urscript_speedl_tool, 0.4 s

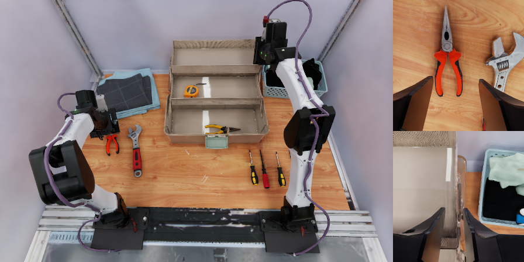R 254 625 715, 0 54 84, 100 0 0, 26. L -377 776 448, -11 88 46, 97 -1 25, 64. Camera 854, -1 86 50, 100 2 0

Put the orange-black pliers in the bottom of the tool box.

speedl(in_tool([0.000, 0.000, 0.000, 0.00, 0.00, 0.00]), a=5) # right
rq_move(179) # right
speedl(in_tool([-0.005, -0.013, 0.007, 0.01, -0.01, -0.02]), a=5) # left
rq_move(67) # left
